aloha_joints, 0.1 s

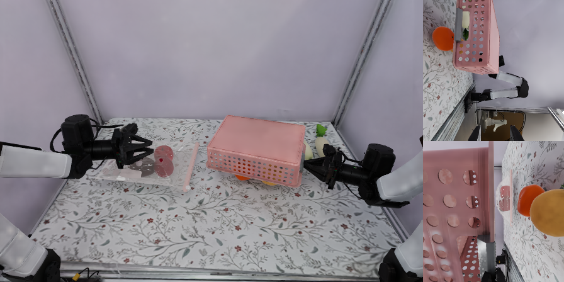R joints -7 98 25 58 -72 76, 327 -274 147, 41 91 -8, -3 -7 -100, 3. L joints -6 89 39 38 73 -80, 314 200 226, 16 -99 -6, 2 -6 100, 25. Camera -181 6 668, 76 2 -64, 2 -100 -1
[-0.109, 1.553, 0.680, 0.669, 1.280, -1.401, 0.29, -0.115, 1.711, 0.444, 1.009, -1.251, 1.325, 0.03]

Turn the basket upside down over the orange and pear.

[-0.109, 1.553, 0.680, 0.669, 1.280, -1.401, 0.29, -0.130, 1.726, 0.424, 1.004, -1.239, 1.321, 0.00]
